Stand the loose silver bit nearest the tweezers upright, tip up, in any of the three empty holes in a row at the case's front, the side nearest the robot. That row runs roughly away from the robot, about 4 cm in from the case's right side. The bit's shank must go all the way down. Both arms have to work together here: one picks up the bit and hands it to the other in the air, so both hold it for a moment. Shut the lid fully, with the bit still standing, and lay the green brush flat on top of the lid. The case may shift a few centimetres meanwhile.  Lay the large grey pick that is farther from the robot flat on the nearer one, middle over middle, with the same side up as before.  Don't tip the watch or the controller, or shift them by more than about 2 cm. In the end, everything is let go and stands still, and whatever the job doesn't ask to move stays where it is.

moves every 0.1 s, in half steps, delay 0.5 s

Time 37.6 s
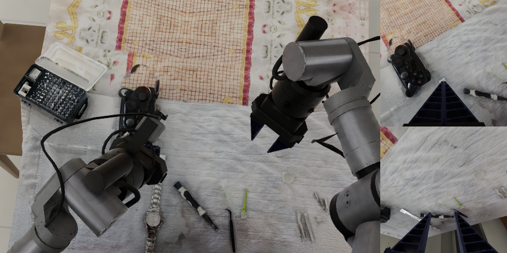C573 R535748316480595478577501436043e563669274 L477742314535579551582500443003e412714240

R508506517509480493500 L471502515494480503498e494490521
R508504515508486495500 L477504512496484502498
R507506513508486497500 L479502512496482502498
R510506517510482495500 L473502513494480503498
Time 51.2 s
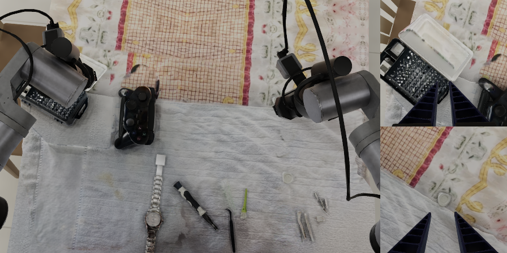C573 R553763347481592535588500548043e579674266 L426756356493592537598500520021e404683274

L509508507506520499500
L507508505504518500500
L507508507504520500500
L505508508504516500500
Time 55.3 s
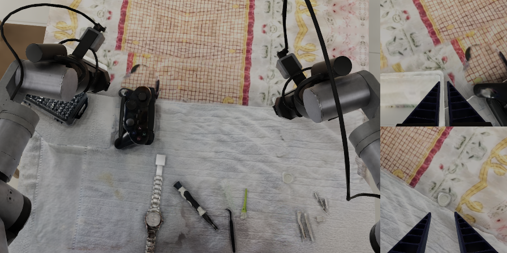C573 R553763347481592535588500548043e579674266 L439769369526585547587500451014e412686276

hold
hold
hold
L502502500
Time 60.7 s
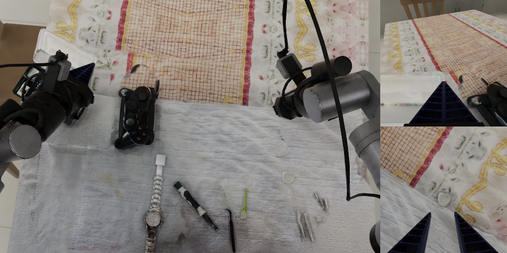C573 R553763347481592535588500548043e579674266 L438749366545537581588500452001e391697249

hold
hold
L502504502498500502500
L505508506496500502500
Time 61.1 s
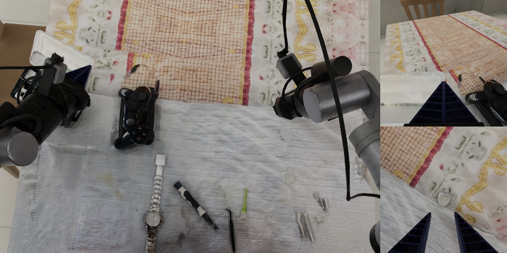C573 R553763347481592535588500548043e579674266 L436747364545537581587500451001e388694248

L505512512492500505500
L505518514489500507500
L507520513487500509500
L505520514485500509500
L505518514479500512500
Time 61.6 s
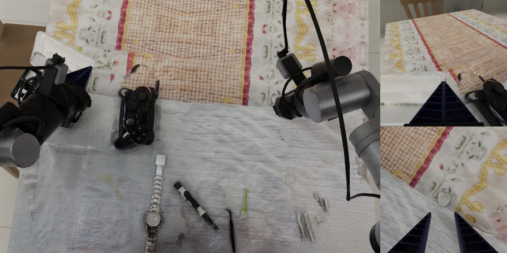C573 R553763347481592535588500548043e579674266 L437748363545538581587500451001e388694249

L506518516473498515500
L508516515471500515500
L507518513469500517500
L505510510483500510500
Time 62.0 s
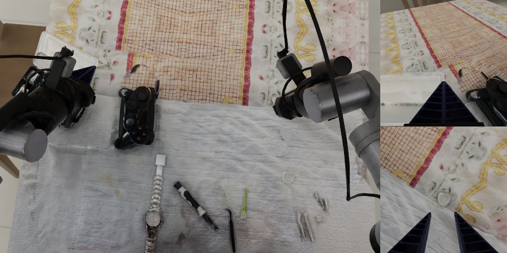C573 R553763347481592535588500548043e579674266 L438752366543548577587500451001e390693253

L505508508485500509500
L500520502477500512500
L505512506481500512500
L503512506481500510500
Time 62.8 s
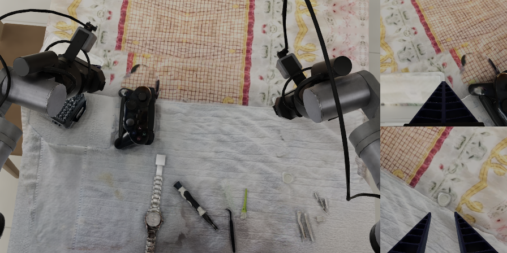C573 R553763347481592535588500548043e579674266 L439760369530578555587500451002e402687271

L500510500
L500510498496498502500
L500512498
L500512498496500502500
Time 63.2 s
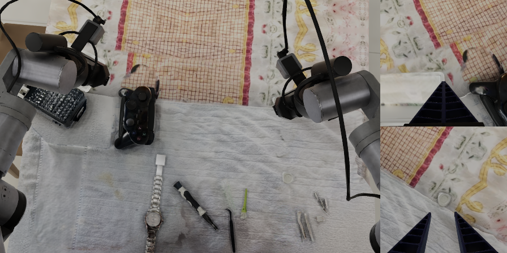C573 R553763347481592535588500548043e579674266 L440762369524587544587500451001e411683278

L500512498
L500510498
L500512496
L500512496
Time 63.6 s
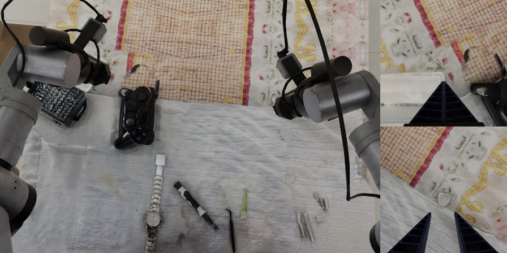C573 R553763347481592535588500548043e579674266 L440764369522588541588500452002e416682280

L500514496
L499514494
L499512494
L500510496498500500515
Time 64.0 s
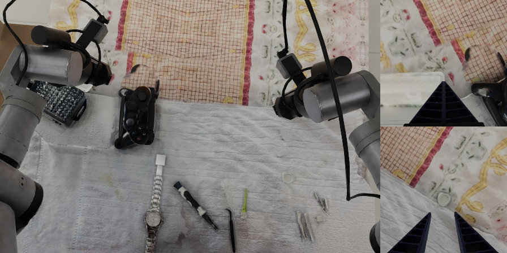C573 R553763347481592535588500548043e579674266 L440765369522589540588501452002e418682281

L500508496498500500515
L502502500500500498510
L502500500
hold
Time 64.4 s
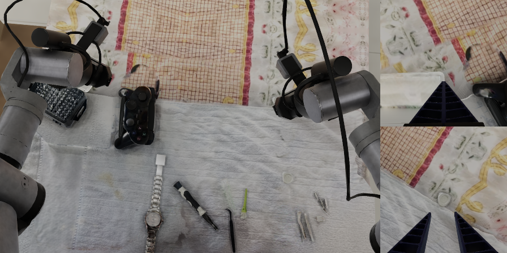C573 R553763347481592535588500548043e579674266 L439767369522589541588501452002e419682281

hold
hold
hold
hold
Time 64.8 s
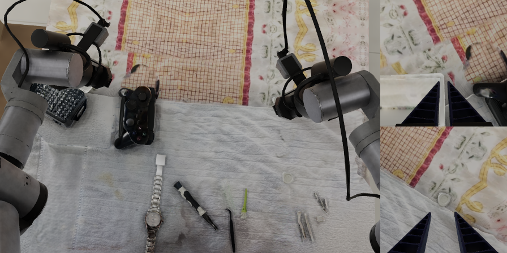C573 R553763347481592535588500548043e579674266 L439768369522589540587500451015e420682281

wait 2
L495490494503502508526
L493480489508506515526
L499474486510510517515
L503474486508510515500
L501484492505506510500
L499492492510508517500
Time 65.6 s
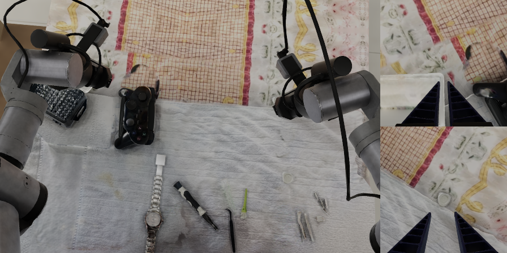C573 R553763347481592535588500548043e579674266 L439768369521589540588501452020e418682281

L493492489515512529500
L500492484515516531500
L500492484515514529500
L501496488510510519500
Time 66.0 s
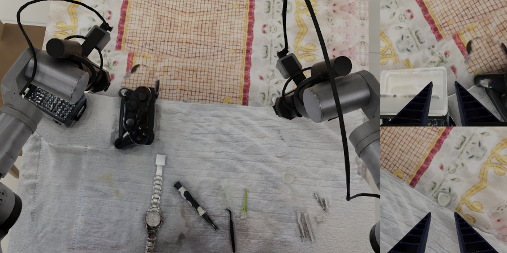C573 R553763347481592535588500548043e579674266 L438763366513589544585513449041e409683277

L501498488510510519500
L495496490512510525500
L501500488508510519500
L503500492508508515500
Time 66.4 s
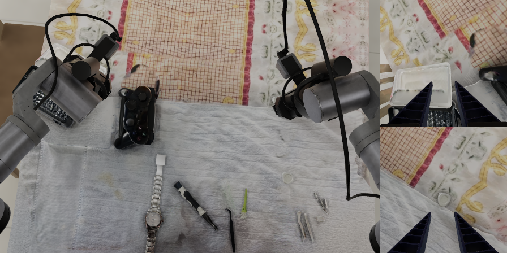C573 R553763347481592535588500548043e579674266 L436761364500585553577534445041e406684275

L499502492509508515500
L503506488508508515500
L501506488506506516500
L503502494505506510500
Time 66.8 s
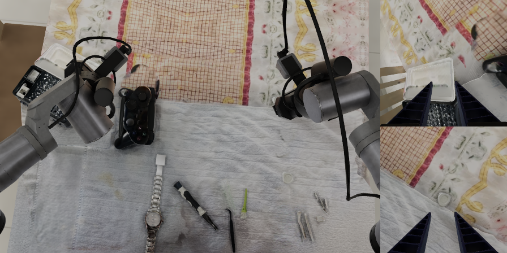C573 R553763347481592535588500548043e579674266 L435760362490580559566550444041e404685273

L504506496505504508500
L500506496505504508500
L501510494503504508500
L500508496505504510500
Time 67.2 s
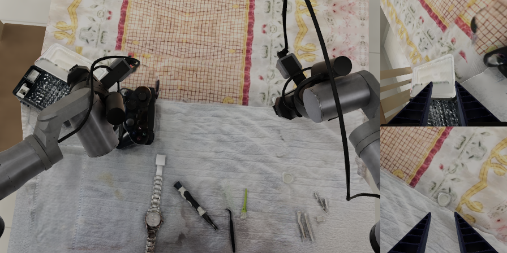C573 R553763347481592535588500548043e579674266 L434760361484575565557560444041e404687272

L502510496505504510500
L497512494503504510500
L497510494505504510500
L500506496503502506500
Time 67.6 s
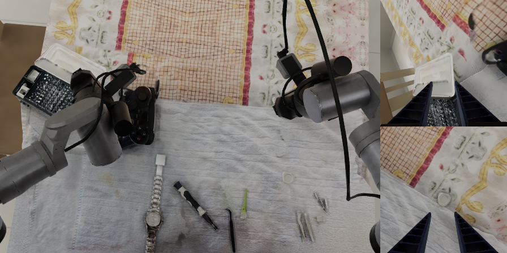C573 R553763347481592535588500548043e579674266 L433761360482572567552565445041e405688271

L502504496
hold
hold
hold
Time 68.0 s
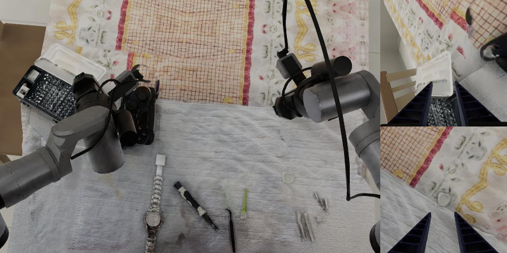C573 R553763347481592535588500548043e579674266 L433763359479568570545571446041e406690271

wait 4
L499508510
L496516518
L494514517
L492512517
L492514521
L491512515
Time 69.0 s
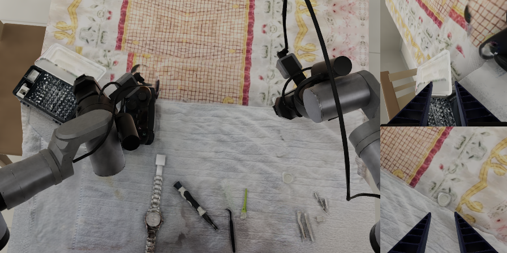C573 R553763347481592535588500548043e579674266 L433764359478567571544572446041e406690270

L493506511503490494500
L493500511507482485500
L493492511508474481500
L490488505510470481500
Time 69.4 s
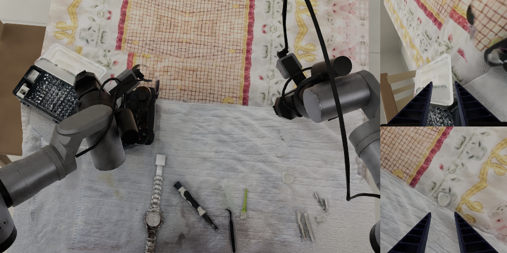C573 R553763347481592535588500548043e579674266 L432766363478567571544572446041e409691271

L492484503513468485500
L492484501513466489500
L494484499513464491500
L492482499511464489500
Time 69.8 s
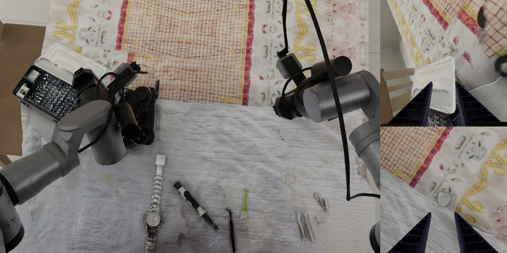C573 R553763347481592535588500548043e579674266 L431767365476567571554570452041e412692272

L492482497511464489500
L492480497511464489500
L493482495513466485500
L491478495514468483500
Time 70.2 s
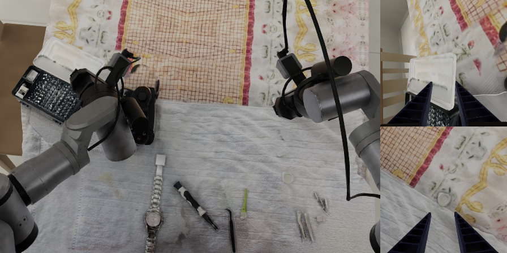C573 R553763347481592535588500548043e579674266 L430764366467563570570566474041e417694272

L493480491514468483492
L495480490516470480492
L499482490516472480495
L497484490518472480500
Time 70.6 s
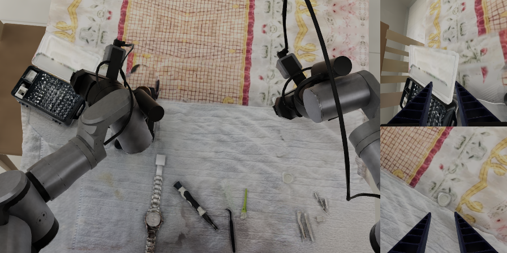C573 R553763347481592535588500548043e579674266 L429761364455562564580560499041e424695273

L499484488518472480493
L499486486518472480493
L499486488518472478500
L499488486518474478500
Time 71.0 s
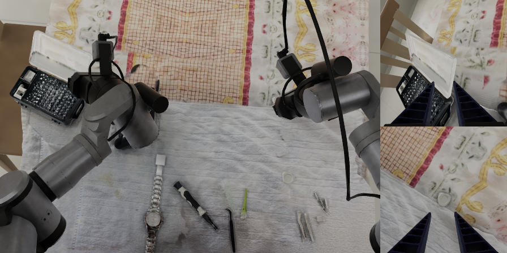C573 R553763347481592535588500548043e579674266 L428757363449561560585547524034e426695273

L497486486518474478500
L496488484518474478500
L499492492511484487500e503514486
Le505510491
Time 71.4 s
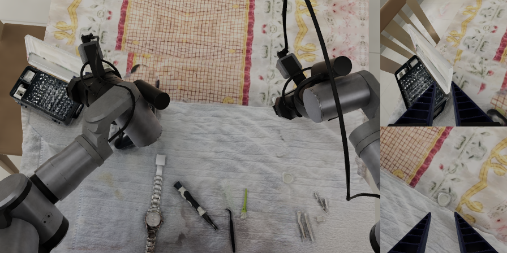C573 R553763347481592535588500548043e579674266 L428753360446561557583530547028e426697272

hold
L496502498
L496502498
hold
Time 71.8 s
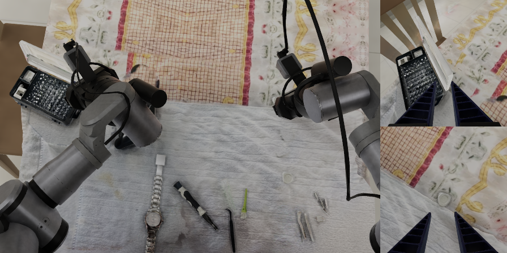C573 R553763347481592535588500548043e579674266 L428750357445563555576511564027e425698270

hold
hold
hold
hold
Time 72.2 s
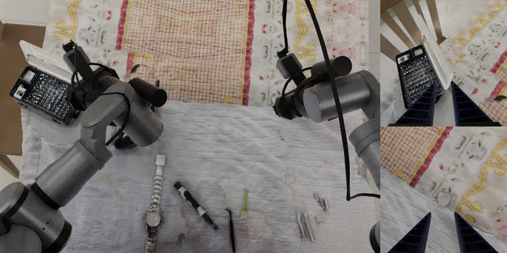C573 R553763347481592535588500548043e579674266 L428751357445563555576510565027e426699270

hold
L490498503504492498500
L482496506506482495500
L488496497511476489500
L495496486516474482500
L496500480518476480500
L496500482518476480500
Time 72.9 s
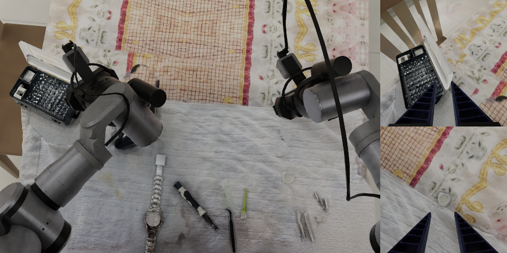C573 R553763347481592535588500548043e579674266 L427751357444563555575509566027e426700270

L498500484518476480500
L499500486520476482500
L499502488523478484500
L499502490522478482500
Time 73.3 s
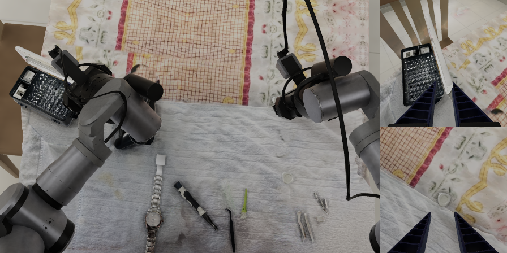C573 R553763347481592535588500548043e579674266 L424749356441563551562495578027e427700269

L499502492522478482500
L499502494523478484500
L499504492521478484500
L497504492522478482500
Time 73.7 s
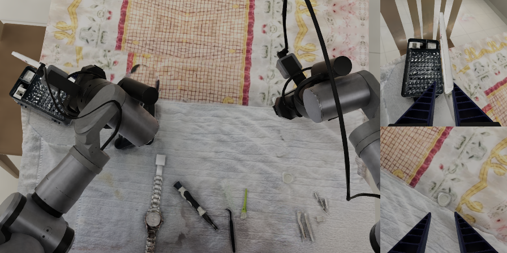C573 R553763347481592535588500548043e579674266 L423749353441563550545475585027e426703266

L497504490522478482509
L495508486520478482509
L495510486522478480506
L492512485522478480500
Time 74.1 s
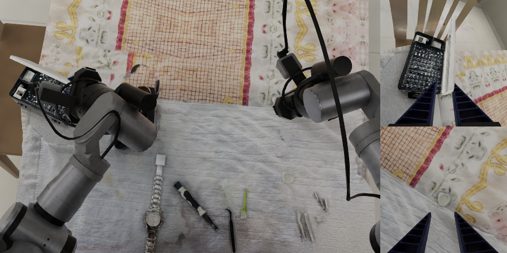C573 R553763347481592535588500548043e579674266 L422749352440562551526455585027e427706262

L492512485520478482506e490510481
L492512485520478482506e489508485
L492514485520480482500
L493516487519482484500
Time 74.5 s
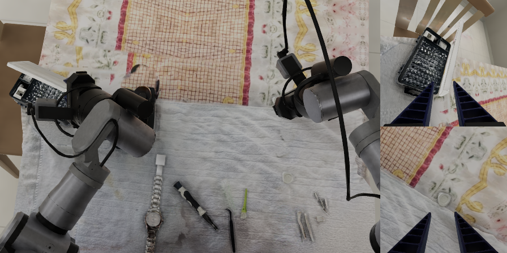C573 R553763347481592535588500548043e579674266 L421750350439561551505439579035e427709258

L497512490513488489500
L501510490511488489500
L503510488513486489500e489502495
L503510490511490491500e486498497
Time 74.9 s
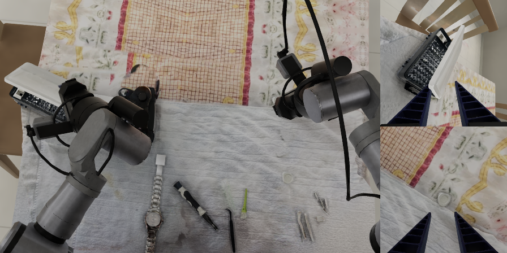C573 R553763347481592535588500548043e579674266 L419752347439561551483428567041e426711254

L505504493
L512502495
L514500495
L514502495
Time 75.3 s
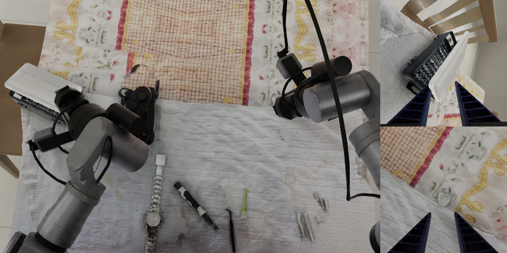C573 R553763347481592535588500548043e579674266 L418754345439561551469423556041e426713251

L514502495e495496507
L513502493e493494509
L508498499
L510500499
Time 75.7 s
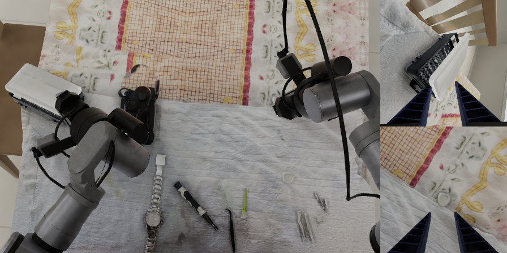C573 R553763347481592535588500548043e579674266 L418755344439561551465422552041e425713250

L510500497
L512500495
L512500497
L514500495
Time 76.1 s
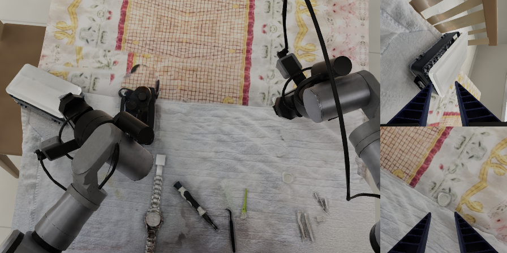C573 R553763347481592535588500548043e579674266 L420755342439561551465422552041e424712251

L514500495
L514500495e497496508
L508502497e495494509
L504498502
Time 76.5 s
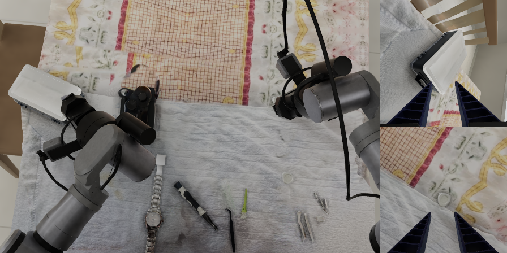C573 R553763347481592535588500548043e579674266 L421755342439561551465422552041e424712251

hold
hold
hold
hold
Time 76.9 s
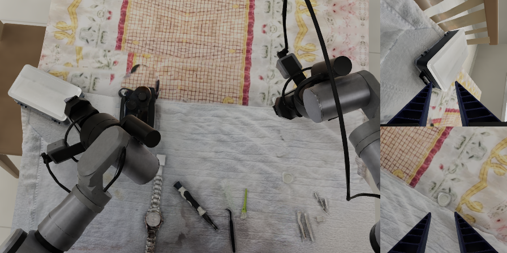C573 R553763347481592535588500548043e578675266 L423755341439561551465422552041e425712251

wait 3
R497518510500500500496
R494532519
R494526517
R498518516
R497518514500502500500
R495518513
R499514512
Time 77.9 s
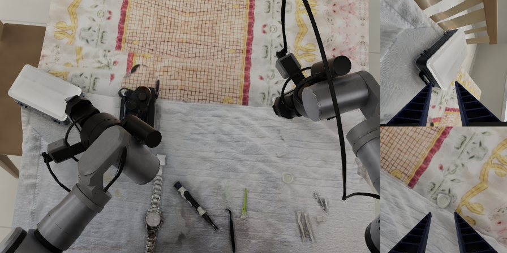C573 R552765349481592534588500548041e576676267 L424755341440561551465422552041e424712252

R499510510
R501506506
R500506504
R498508502
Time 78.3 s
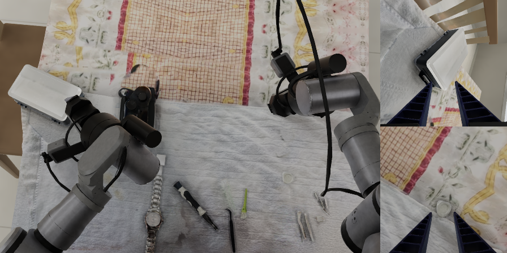C573 R551770351481592534588500548040e568678269 L424755341440561551465422552041e424712252

R496510502
R498510504
R498504504e467498509
hold
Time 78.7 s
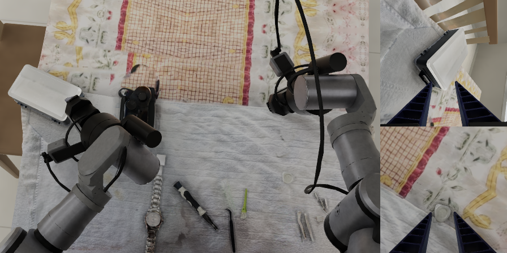C573 R551772353481592534588500548040e562679271 L424755341440561551465422552041e424712252

hold
hold
hold
R500502500
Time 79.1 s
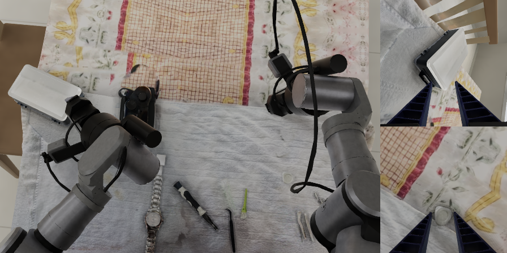C573 R551775353481592534588500548040e557679272 L424755341440561551465422552041e424712252

R500506500
R498504500e484498504
R500504498
R500504498
R500504498
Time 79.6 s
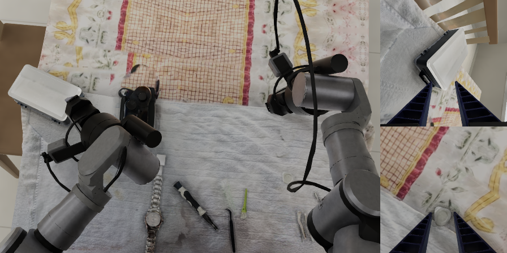C573 R551774353481592534588500548040e556679272 L424755341440561551465422552041e424712252

R500504498
R500504498
R500504498
R500504496
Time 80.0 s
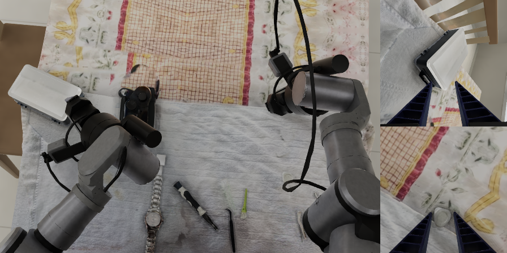C573 R551775353481592535588500547040e554679273 L424755341440561551465422552041e424712252

R500502498
R500502498
R500504498
R500504498
R500502498
R500502498
R500504496
R500506496
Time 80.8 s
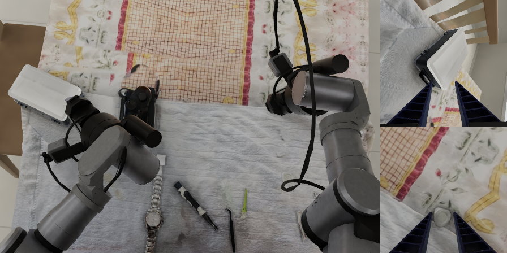C573 R551775353481592535588500547040e554679273 L424755341440561551465422552041e424712252

R500506496
R502506496
R500506496
R500506496
R502506496
R500506496
R500506496
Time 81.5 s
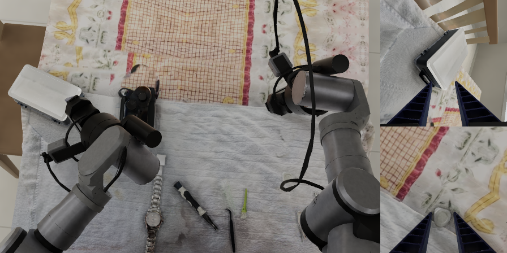C573 R551775353481592535588500547040e554679273 L424755341440561551465422552042e424712252

R502506496
R502506496
R500506496
R500506496
R502506496
R502506496
R500504496498502500495
R500504498498502500495
R500504498498500500490
R502504498498500500490
R504504498498500498490
R506504497498500498493
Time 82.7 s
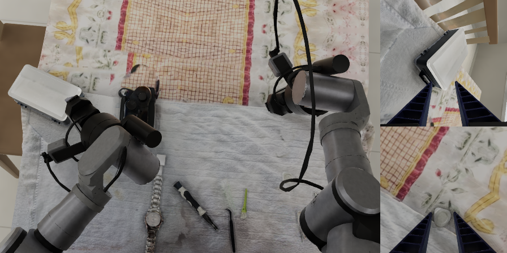C573 R551775353481592535588500547039e553678273 L424755341440561551465422552042e424712252

R506504497498500498494
R506504497498500500495
R506504497498500500495
R506504497498500500505
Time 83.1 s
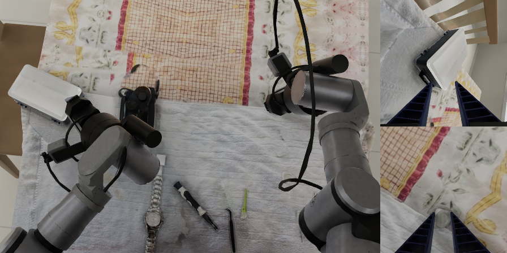C573 R550775353481592535588501547028e553678273 L424755341440561551465422552042e424712252

R506504497
R506504497
R506504497
R506504497
